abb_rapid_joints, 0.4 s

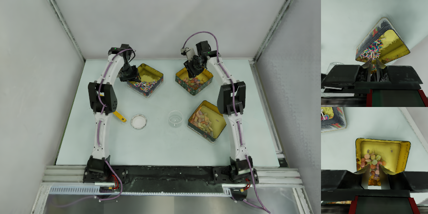R joints 13 146 137 -49 -17 -27, 565 -133 78, 41 40 -82, 71 -70 1, 30. L joints -9 145 139 -77 5 -106, 515 179 88, 13 -11 -99, 99 12 12, 13. Camera -179 13 951, 51 3 -86, 2 -100 -3
T_ROB_R: MoveAbsJ [13.1,145.7,136.5,-49.4,-17.2,-27.0], vmax, fine, tool0;
T_ROB_R: g_MoveTo 29.7;
T_ROB_L: MoveAbsJ [-9.4,144.8,139.3,-76.9,4.7,-105.7], vmax, fine, tool0;
T_ROB_L: g_MoveTo 13.4;

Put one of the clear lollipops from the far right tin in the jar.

T_ROB_R: MoveAbsJ [12.9,150.2,139.0,-50.2,-17.4,-27.0], vmax, fine, tool0;
T_ROB_R: g_MoveTo 30.3;
T_ROB_L: MoveAbsJ [-9.7,148.4,141.6,-77.6,4.7,-105.9], vmax, fine, tool0;
T_ROB_L: g_MoveTo 14.0;
